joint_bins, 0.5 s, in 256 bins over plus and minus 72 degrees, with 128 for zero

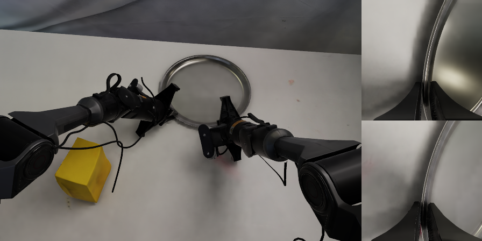R joints 20 118 -58 2 -6 -93, 439 -131 15, 60 23 -76, 72 25 65, 6. L joints -25 134 -86 -55 18 -20, 471 4 15, 42 -49 -77, 52 -57 64, 6. Camera 9 -47 734, 52 3 -85, 6 -100 0

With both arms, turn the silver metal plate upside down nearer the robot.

132 116 141 129 119 138 0 126 115 134 153 131 108 0
